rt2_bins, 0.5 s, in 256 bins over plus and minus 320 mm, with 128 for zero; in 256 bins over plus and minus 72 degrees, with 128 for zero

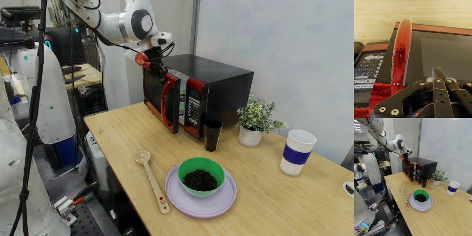R 589 194 258, 26 -5 -97, 16 99 -1, 0. Camera 58 -473 572, 59 63 -50, 73 -68 1

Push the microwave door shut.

0 145 123 128 128 128 135 255
